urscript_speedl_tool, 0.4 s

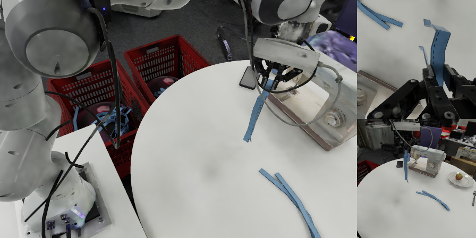R 259 483 526, 0 100 0, -89 0 45, 19. Camera 843, 0 77 64, 100 0 0

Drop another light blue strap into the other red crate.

speedl(in_tool([0.000, 0.000, 0.000, 0.00, 0.00, 0.00]), a=5)
rq_move(254)
